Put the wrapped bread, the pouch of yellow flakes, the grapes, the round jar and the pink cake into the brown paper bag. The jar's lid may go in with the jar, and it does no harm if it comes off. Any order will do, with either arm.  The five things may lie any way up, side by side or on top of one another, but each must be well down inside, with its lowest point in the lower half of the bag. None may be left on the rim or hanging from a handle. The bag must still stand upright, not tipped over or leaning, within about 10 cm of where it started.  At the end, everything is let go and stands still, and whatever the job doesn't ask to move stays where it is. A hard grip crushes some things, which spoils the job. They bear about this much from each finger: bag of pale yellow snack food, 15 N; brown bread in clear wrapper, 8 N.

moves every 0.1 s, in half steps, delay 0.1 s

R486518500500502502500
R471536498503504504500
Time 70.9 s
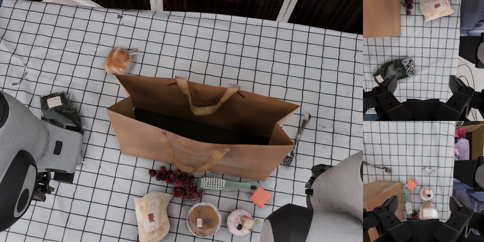C573 R560706267501600498483498401085e541620151 L436705288498600501486501401085e419620171

R451558496503508508500
R434578493503510510500
R428588489503512510500
R444570491501510508500
R446568491501510508500
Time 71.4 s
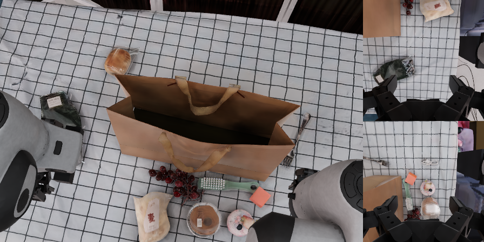C573 R552715267497600501480500402085e542620151 L436705288498600501486501401085e419620171

R443570494501510510500
R435578495501512510500
R449566495501510506500
R447570493499510506500
R443572494501512508500
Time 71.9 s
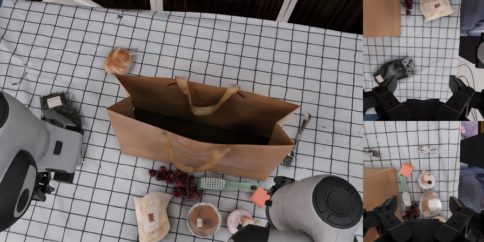C573 R543726266492600503476501403085e543619153 L436705288498600501486501401085e419620171

R434580493501512510500
R451566492499510508500
R448570491499510508500
R446574491499510508500
R438582492499512510500
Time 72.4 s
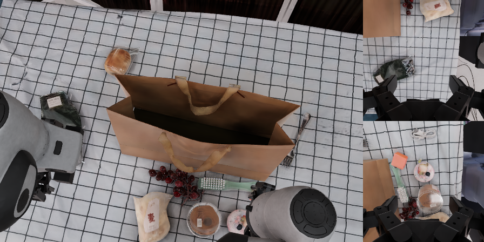C573 R534736266487599506471502404085e545616159 L436705288498600501486501401085e419620171

R450568490497510506500
R456574490497508504500
R461572493497508504500
R463572493499508504500
R466570490497506504500
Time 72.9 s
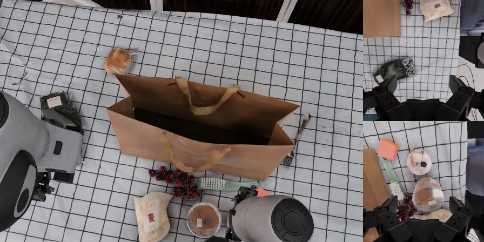C573 R525747266482598508466502406085e547613171 L436705288498600501486501401085e419620171

R477564491
R487556492
R495546495
R498538498
R498532500
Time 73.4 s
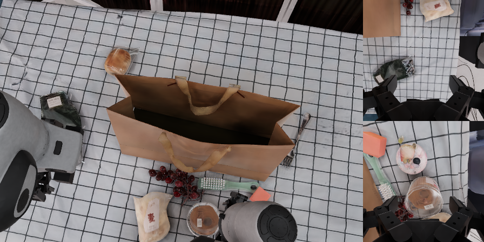C573 R521757264482598508464501407085e546612184 L436705288498600501486501401085e419620171

R496530503498502502500
R494528503
R494528503
R496524503
R499520504
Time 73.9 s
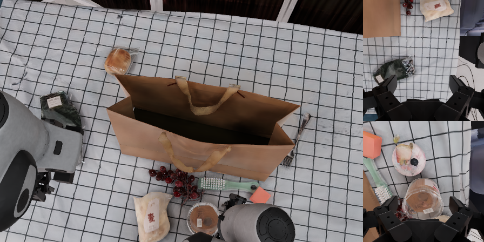C573 R521759264481598508463500407085e545612189 L436705288498600501486501401085e419620171

R501514504
R501512504
R501510504
R501510504
R500510502
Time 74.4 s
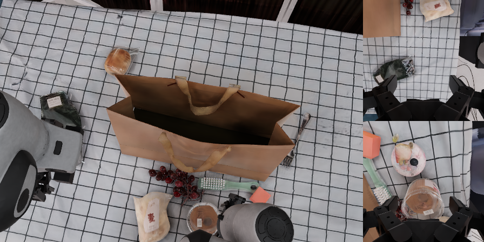C573 R521761264481598508463500407085e545612191 L436705288498600501486501401085e419620171

R500508502
R500506500
hold
hold
hold
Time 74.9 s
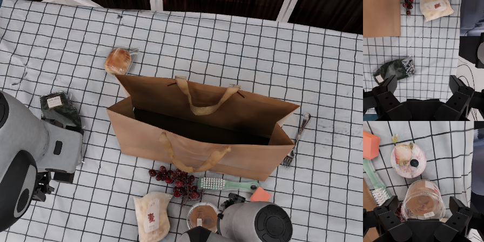C573 R521762265481598507463499407085e544612194 L436705288498600501486501401085e419620171

R500496500
R500496500
R500496500
R500496500
R500496500
R500496500
R500496500
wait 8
R501500496
R501500496
R501502494
R507522493
R513542490
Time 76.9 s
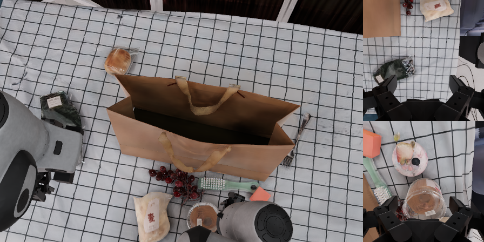C573 R521762265480598508463500407085e544612194 L436705288498600501486501401085e419620171

R513558492
R512570496
R508562503497498492500
R502550512497498492500
R496538517499498492500
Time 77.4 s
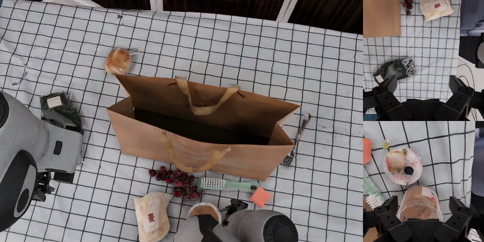C573 R522768262478597508463499407085e541613200 L436705288498600501486501401085e419620171

R487524520499500494500
R483518520
R482514517
R482514515
R482516515499502494500
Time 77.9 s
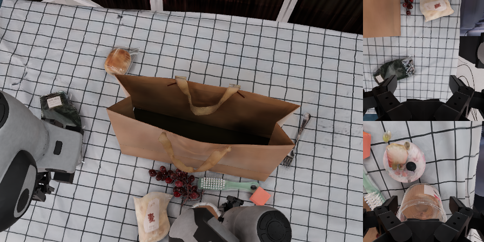C573 R520768264478597508464500407085e539614203 L436705288498600501486501401085e419620171

R483516512499502494500
R481518513497502494500
R480520513497502492500
R481520513497502492500
R485522510497500492500
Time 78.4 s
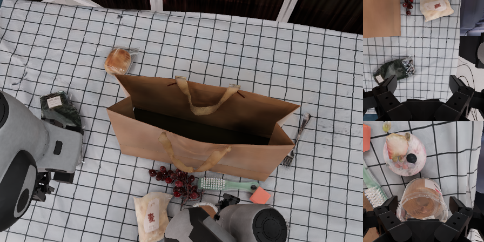C573 R517768265477597509464500407085e539614203 L436705288498600501486501401085e419620171

R491522507497500492500
R495522507497500492500
R495522505497500492500
R495522505497500492500
R497522504497500494500
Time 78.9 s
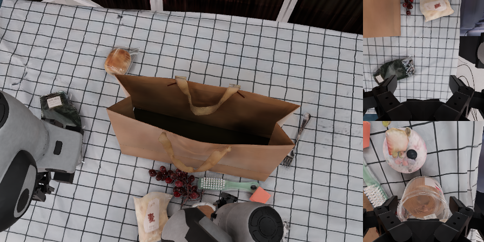C573 R516768266478597508464500407085e538614204 L436705288498600501486501401085e419620171

R498518502497500494460
R500512502499502496460
R502506500500502498460
R502506498498500500460
R504506497498500500460
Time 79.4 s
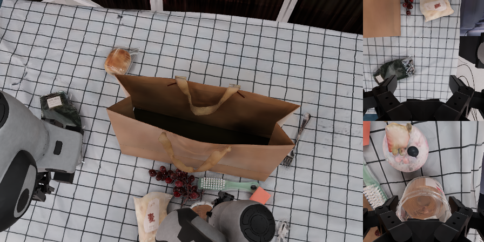C573 R516770267481598508464501407082e536615207 L436705288498600501486501401085e419620171

R504506497498500500460
R504506497
R504506497
R504506497
R504506497
R504506497
R504506497
R504506497
R504506497
R504506497
R504506497
R504506497
R504506497
R504490497 L508510497504508499500
R504472497 L517520494506516501500
R503442496498502500490 L531538488510528503500
R509414491498504502490 L543556478515538504500
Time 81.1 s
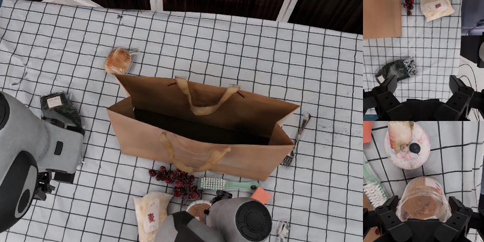C573 R514769268483598507465501407082e537614206 L437705289498600503483503402085e419621171

R514410486501506506490 L539554475515534504500
R522390485499514508490 L536554471515536504500
R524382485499518506490 L533550471515536506500
R522382487497522504490 L529546474517536506500
R523380491496526503490 L531550476517538508500
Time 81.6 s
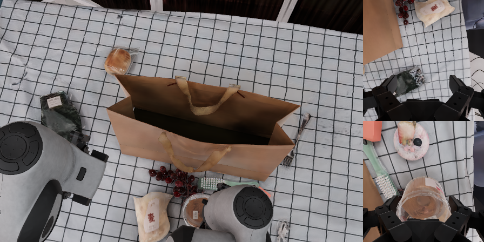C573 R514757270483598505458497409082e544612193 L445714287498599511463509408085e416622169

R524380495494530501490 L533552475517540508500
R524388499494532499490 L531550476515538510500
R523386503492534499490 L533552473515538510500
R523388505492534497490 L533552475518538512500
R523394505492532497490 L531550476515536510500
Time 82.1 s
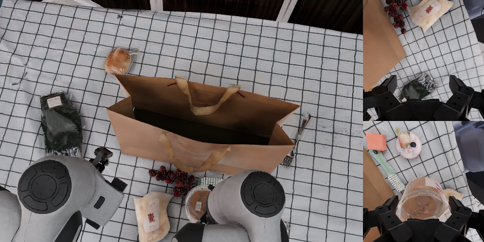C573 R515737272483599502440492421082e546613173 L453723284497598522442516420085e411623168

R523392505492532497490 L531550476516538512500
R523390503491534495490 L533552475516538512500
R522394501491532495490 L539550477515534508500e256526670
R520392501493534495490 L553560473513536504500e255536704
R521390503493534495490 L562572466511540505500e285544720
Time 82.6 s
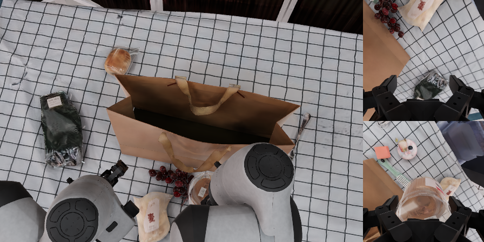C573 R516720276486599499424489436082e545614167 L456728283493594533426517435085e396624179

R522396501493532495490 L560574464511540509500e336544705
R523396505491534493490 L564574463514542512500e400532687
R525394509489538493490 L564568463514542514500e473502647
R523412507491532495490 L547548472512532513500
R525416519491534493490 L538550479515532518500
